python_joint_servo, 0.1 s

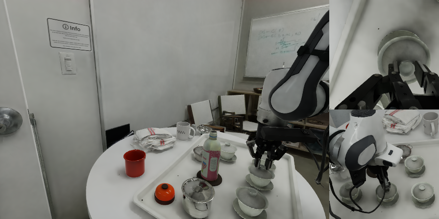R joints 21 30 -17 -138 33 166 34, 471 -15 92, 0 0 -100, 86 50 0, 25. Camera 425 611 435, 61 -75 -26, -77 -64 2
arm.servo_j([0.364, 0.523, -0.296, -2.413, 0.580, 2.895, 0.596])
arm.gripper.move(0.025)

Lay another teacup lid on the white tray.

arm.servo_j([0.420, 0.462, -0.359, -2.442, 0.540, 2.856, 0.631])
arm.gripper.move(0.000)
